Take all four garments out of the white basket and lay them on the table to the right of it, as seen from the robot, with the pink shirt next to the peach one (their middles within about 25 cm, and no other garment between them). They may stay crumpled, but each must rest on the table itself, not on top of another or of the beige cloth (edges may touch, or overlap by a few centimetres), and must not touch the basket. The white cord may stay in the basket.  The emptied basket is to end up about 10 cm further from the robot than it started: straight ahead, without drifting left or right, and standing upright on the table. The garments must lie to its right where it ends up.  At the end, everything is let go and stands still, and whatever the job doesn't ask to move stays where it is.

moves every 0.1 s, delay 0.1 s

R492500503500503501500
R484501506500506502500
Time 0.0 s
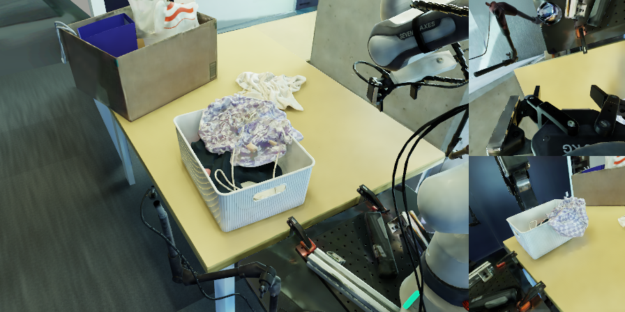C540 R606643475524596512406526478088e613538357

R464502514501512504500
R447502522501517505500
R430503530501523507500
R421504535501526508500
R417505538500529508500
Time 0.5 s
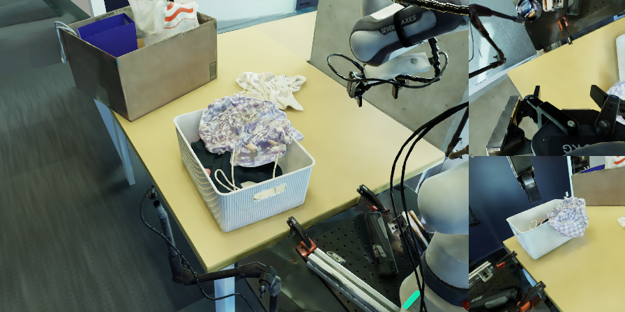C540 R591643480520597512402521495088e611537364

R416506538499530508500
R416506538499530508500
R416506538498531509500
R416506538498531509500
R416505538498531509500
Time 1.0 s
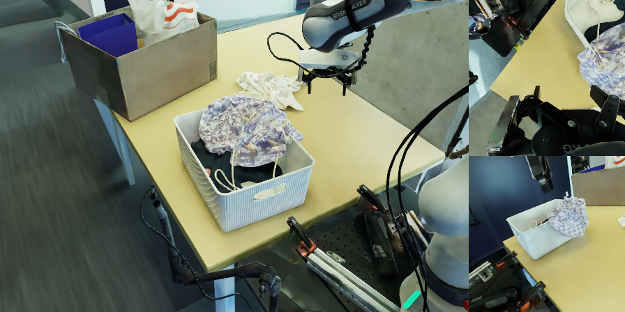C540 R561645492512599510405509530088e603539385

R416505538498531508500
R415506538498530508500
R415506537499530508500
R414506537499531509500
R418506536498530508500
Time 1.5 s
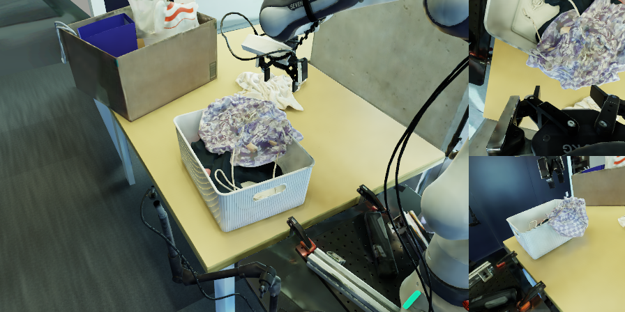C540 R530646505504599509422497563088e593546404

R421506535498529508500
R431505532498525507500
R440505529498522506500
R455504523498517504500
R467503519498514503500
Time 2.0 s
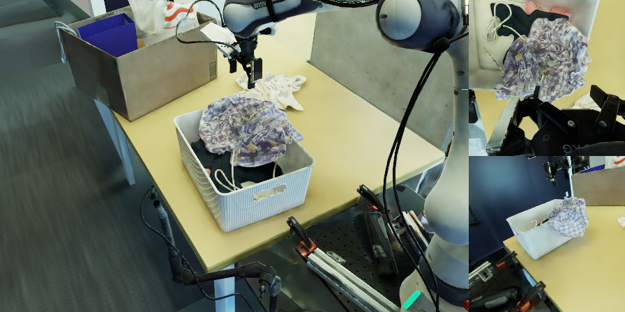C540 R504648515496599511445489583088e582557417

R480501512498509501500
R490500507498506500500
R495499504498504500500
R498499502498503499500
R499499500498503499500
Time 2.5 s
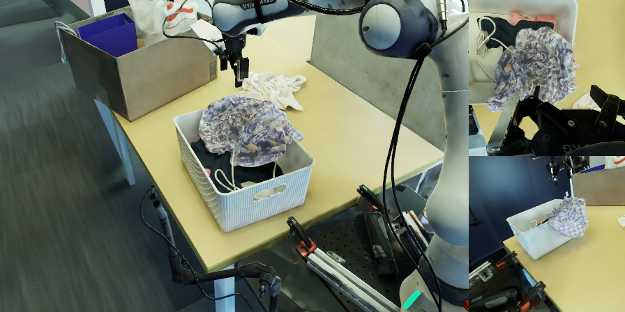C540 R497649519495599511452488587088e578563421

R499500499498502499500
hold
hold
hold
hold
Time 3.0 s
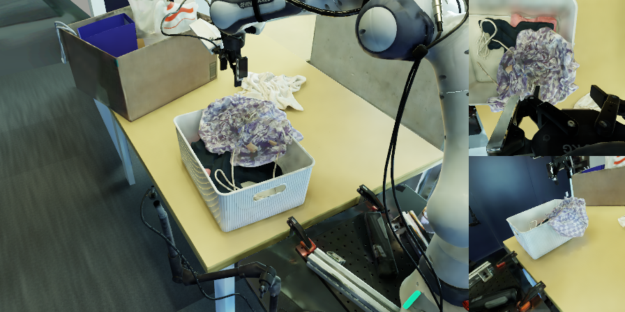C540 R497649519496599510454490588088e577564422

hold
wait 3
R497507502501501501500
R493514506502501501500
R485530513505502503487
R477544520508503504487
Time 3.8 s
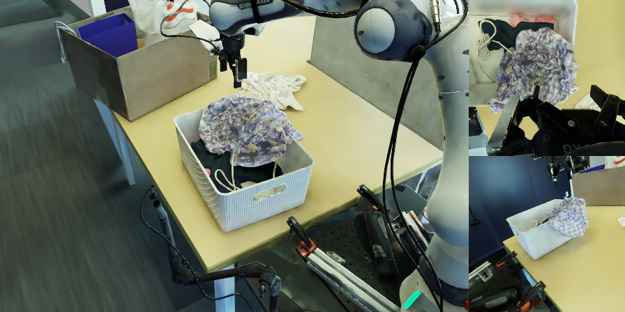C540 R496650519495599509455490588087e576566423

R476551521509503504485
R479552520508502503494
R485546517507501502500
R489540516505501501500
R493531514504500501500
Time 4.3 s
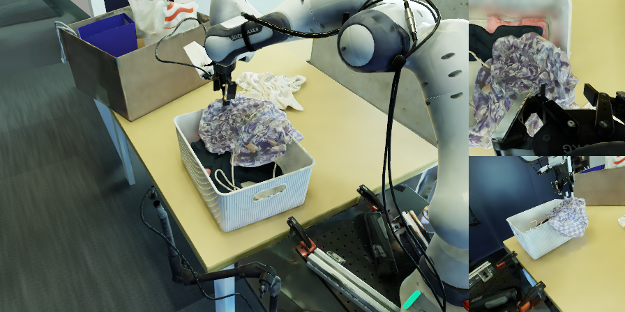C540 R489669523492599515458483589070e571573426

R495525513504500500500
R496514511504500500460
R497506509504499500460
R497501508504499500460
R498499507504499500460
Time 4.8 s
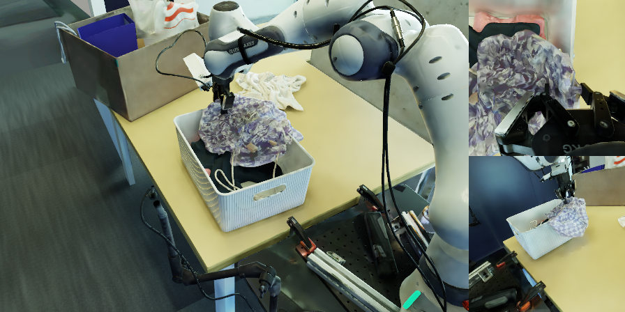C540 R488677525492598515459483589053e569578429

R498499506504499500460
R499500505503499500460
R499501505503500500463
R499500505503500501464
R499500504502500501464
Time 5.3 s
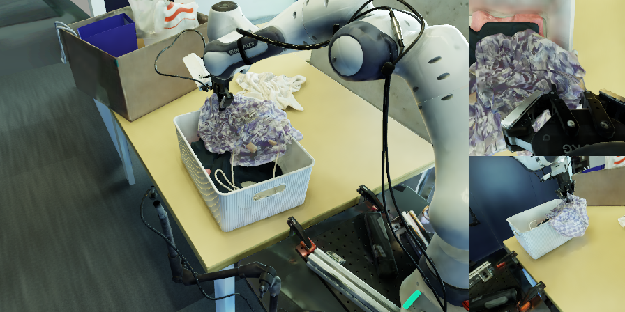C540 R488677526492598517459481589036e569579429

R500500503
hold
hold
hold
hold
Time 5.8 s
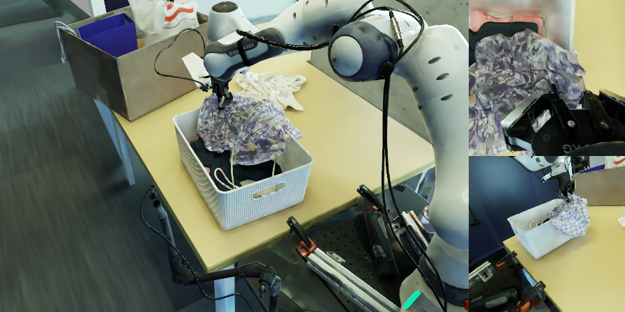C540 R487677527491598519459480589035e569579429

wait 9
R502490498
R503481497
R507459491
R512438485498499499490
R519418476497498498490
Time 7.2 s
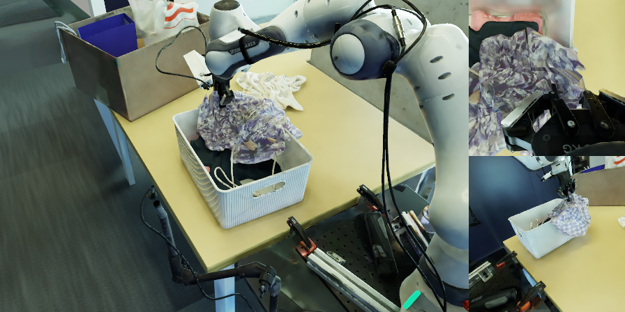C540 R488673528491598519459479589034e570576428

R524406467495497498466
R527403459493496498467
R531406454491496497467
R531410452490496497490
R528413452490496498490
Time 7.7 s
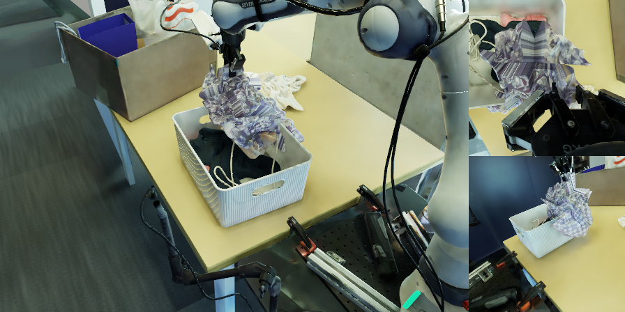C540 R498641523494598518459481589033e578561419

R527415454491496498490
R528416455491495499490
R538422462491495499490
R548428470491495499490
R563447483492496500490
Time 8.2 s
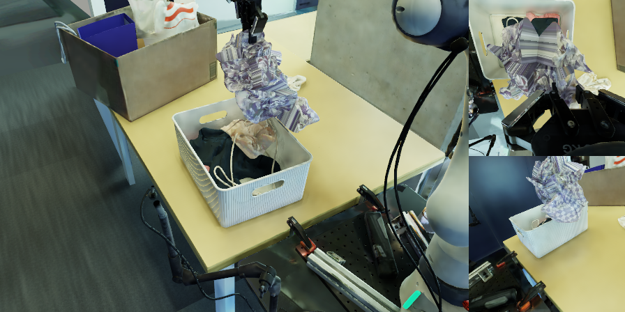C540 R512610512498599513457488589033e586550409

R572464493493496501490
R578484502494496502490
R581499504494496502490
R579510504495496502490
R576516505496496503490
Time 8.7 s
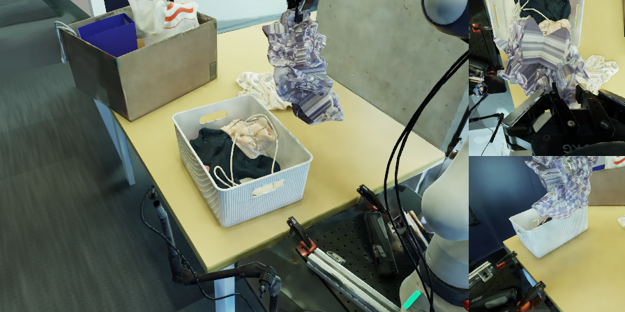C540 R544600517499600509456492590033e596545404

R571523505497496503490
R568527505497496503490
R564534504496496503490
R561539504496496502490
R557545505496496502490
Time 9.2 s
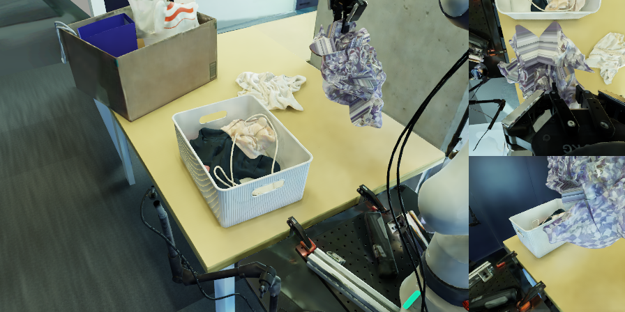C540 R577612524501600506456495590033e603544403

R554549506496496503490
R551552509496496503490
R549554512496497503490
R537554515497497503490
R525553517497497503490
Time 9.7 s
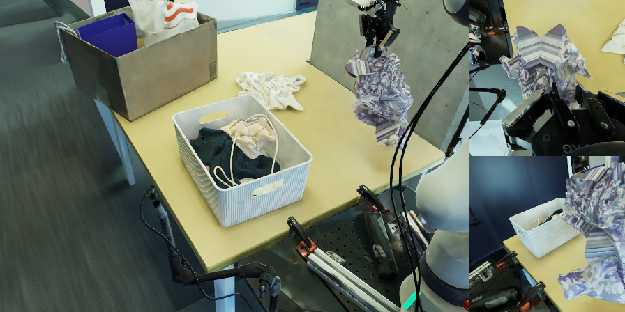C540 R604633528502600502456499590033e607546408

R508551519498497503490
R497549521498497503490
R488548522499497503490
R484547524499497503490
R482547525499497503490
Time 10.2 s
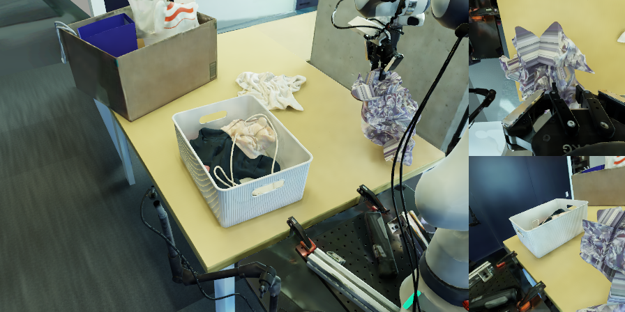C540 R611655533503600500456501590033e608552418

R480547527499497503490
R478546529499497503490
R477545529499497503490
R478536526500498503490
R480528523500498503490
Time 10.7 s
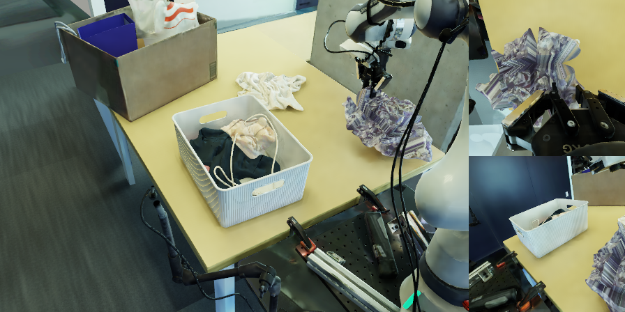C540 R610674539503600500455501589033e607560428

R481514518499498503540
R482504514499498504540
R483497511499498504540
R483495508499498504534
R484496506499498503525
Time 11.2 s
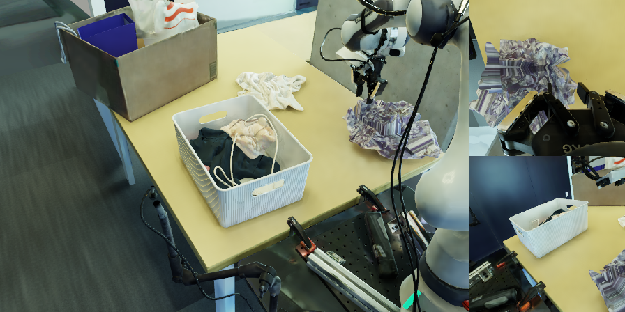C540 R609680543503600501455500589053e607565433

R484497505498498503517
R487499503498498502508
R491500502
R496501501
hold
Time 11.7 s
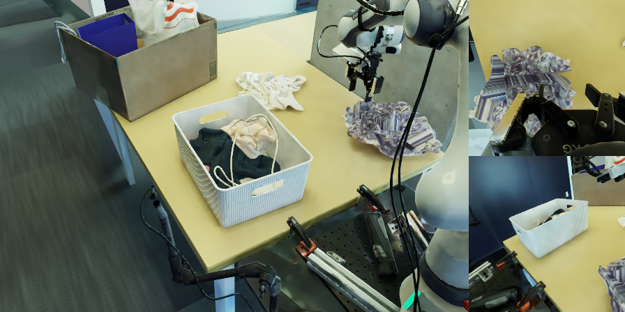C540 R605679544500600500453500588075e606566433

hold
R502499499
R502499499
R502499499
R502499498
R502499498
R501499498
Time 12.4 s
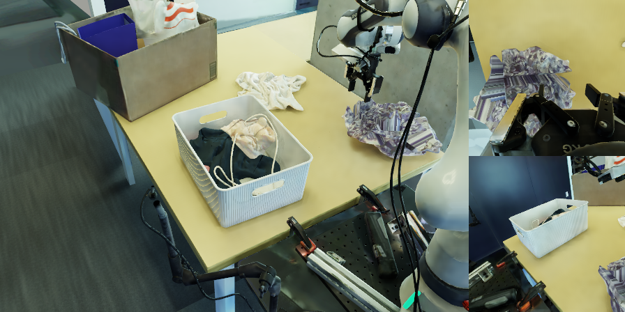C540 R604680545500600500453500588075e606567434

hold
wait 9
R498490498500499500500
R496481497500497500500
R491459494500493500510
R486442491500489500510
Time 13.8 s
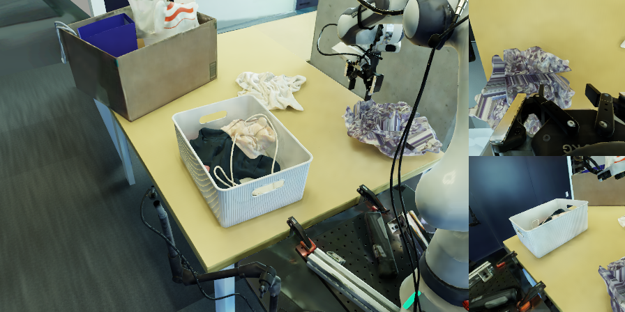C540 R604677544500600500452500588076e606565432

R467439481500482500511
R450444471500475500500
R434466461500471499500
R426486455500469498500
R424500452500468498500
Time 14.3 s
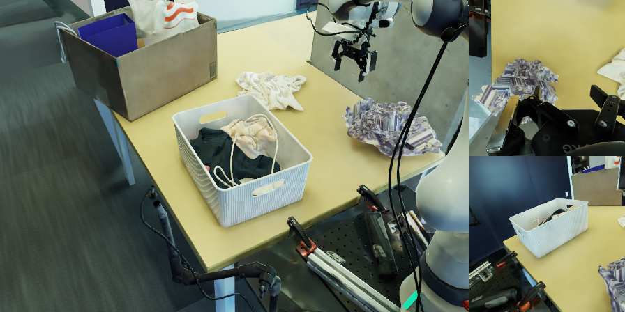C540 R587657537498600500431499572088e603556423

R426505454501468498500
R427505458502468498500
R428503460503469499500
R427502461503469499500
R427501463504469499500
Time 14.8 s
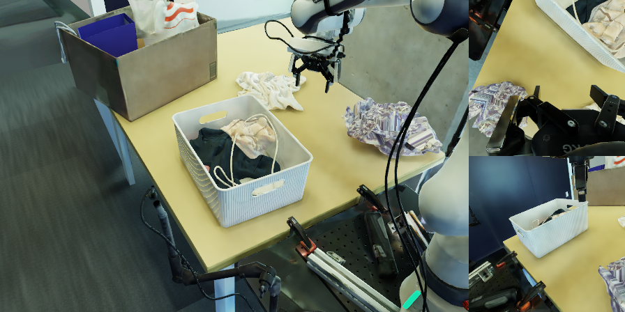C540 R556658517499600496408501539088e597550414

R426501464504468500500
R425501465504468500500
R427504467504469500500
R429507470504469500500
R443519480503477500500
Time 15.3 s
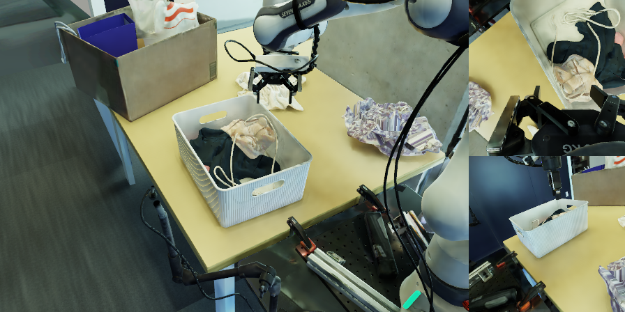C540 R526659499500600497400500499088e591549410

R455531491503485501500
R471536503503492501500
R482536510503496501500
R489525513502498501500
R492514513
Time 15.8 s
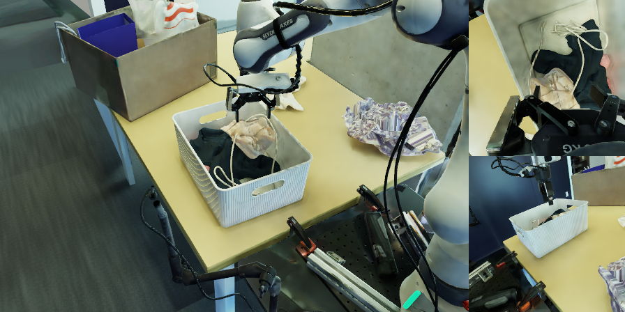C540 R513668491501600497401501483088e586552411

R492505513503499501500
R492501514503499501500
R492500514503500502500
R492500513503500502500
R493501511
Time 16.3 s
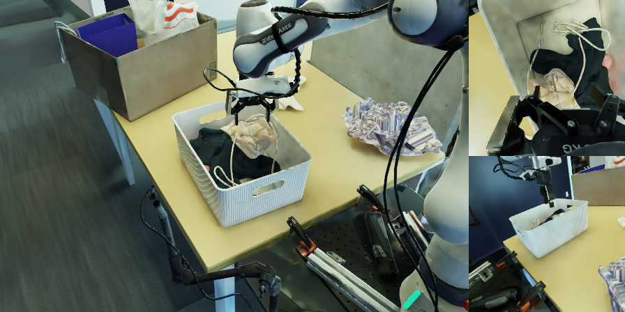C540 R513670492501600498402501482088e585553413

R495502509
R497503506
R498502503
hold
hold
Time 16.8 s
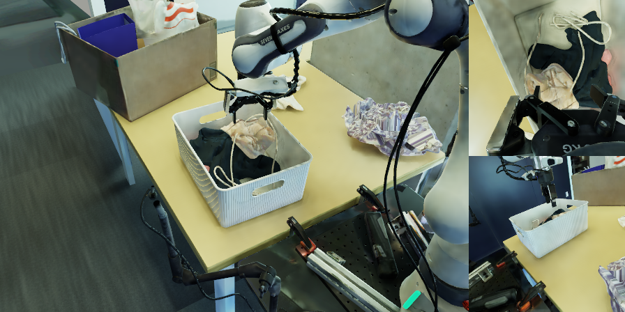C540 R511671495500600500402500482088e584554414

hold
hold
R501499498
R501499499
R501499499
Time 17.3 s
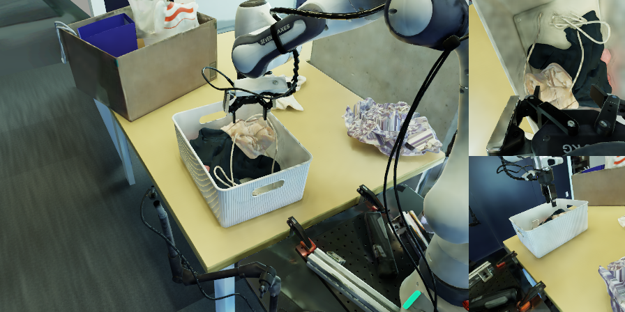C540 R511671495499600500402499482088e584554414

R502499499
R501499499
R501499499
R503507500
R504514500500499499500
R506529501
R506543502500498500500
R506549503
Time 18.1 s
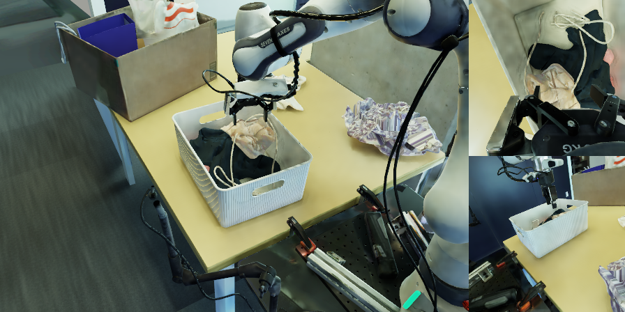C540 R512674495500600500402500482088e584555416

R506549503
R504545503
R503541503
R502533502
R502528502
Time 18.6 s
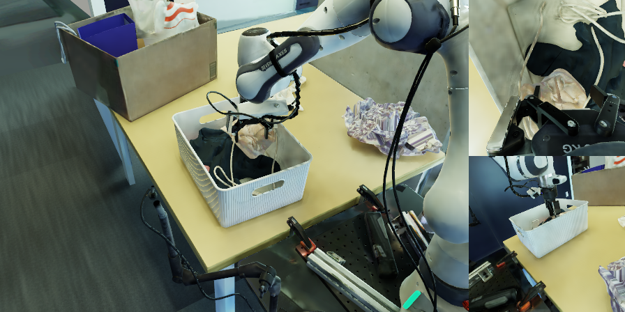C540 R513690495500600499402500481088e582561422

R501518502501500499460
R501510502501500499460
R501505502501500499460
R500503502501500500460
R500503502501500500460
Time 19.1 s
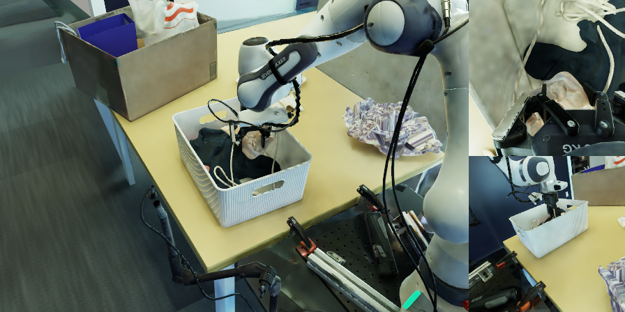C540 R513695495500600499402500481062e581563424

R500503501501500500460
R499504500501499500460
R498504499501499500461
R499503499500499500469
R502503500500500499476
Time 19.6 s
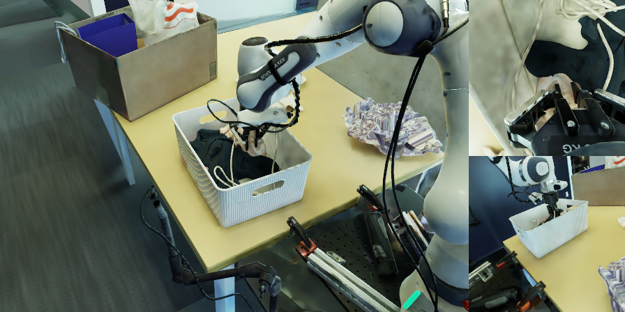C540 R512695496500600500402500480023e580563423

R504503500499501500478
R504503500499501500478
R504503500499501500478
R504502500
R503502500
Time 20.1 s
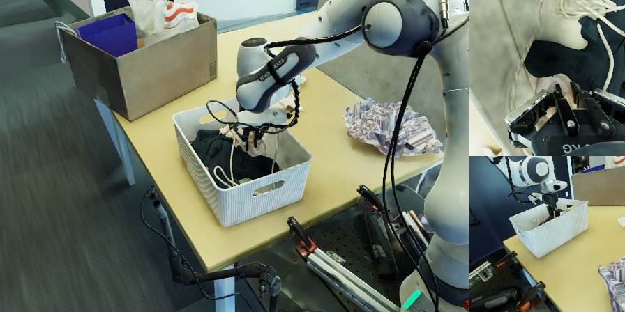C540 R513695496500600500402500480022e580564423

R502501500
hold
hold
hold
hold
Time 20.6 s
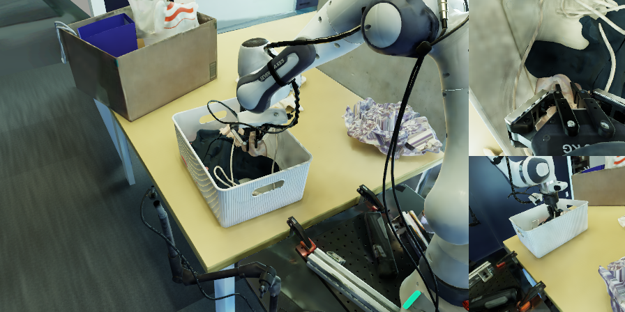C540 R513696496500600500402500481021e580563423

hold
R501490500
R500480500
R499456501
R497432501
R494407501500498500483
R493390501500498500484
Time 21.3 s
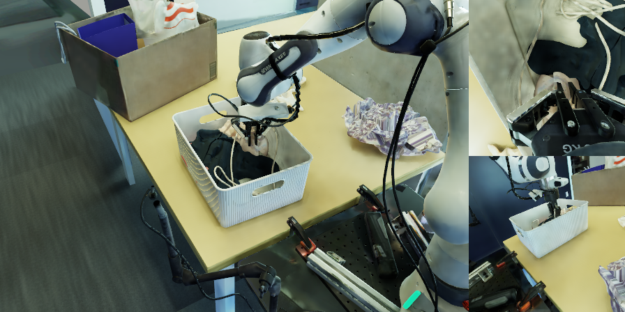C540 R513689497500600500402500483015e582561421

R494383499500498500485
R493384496
R498388497
R501392500
R521406509499497500490
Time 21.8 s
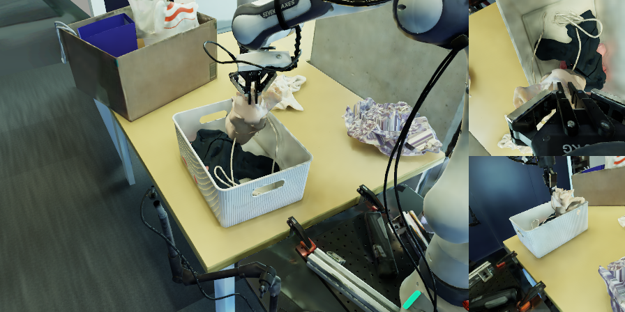C540 R513651500501600500401501483015e587551411

R539418517499496501490
R559445525499496501490
R572466529499496501490
R578484530499496501490
R578494528499496501490
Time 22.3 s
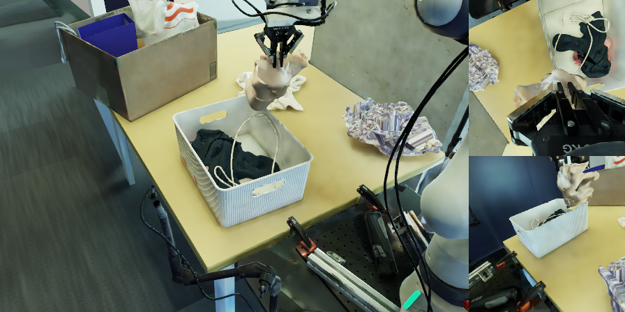C540 R533631510501600500402501482015e594547407

R569515521499496501490
R559531517500496501490
R534554509501496501490
R515571503502497502490
R501577493502497502490
